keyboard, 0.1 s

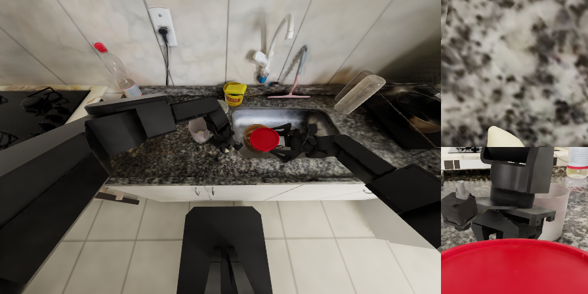R 201 400 260, -98 0 18, 18 0 98, 97. L 20 507 278, 19 97 -17, -69 1 -73, 25. Base. Camera 520, 0 87 50, 100 0 0

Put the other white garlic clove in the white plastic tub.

R> x4 L> a1 w1 x8
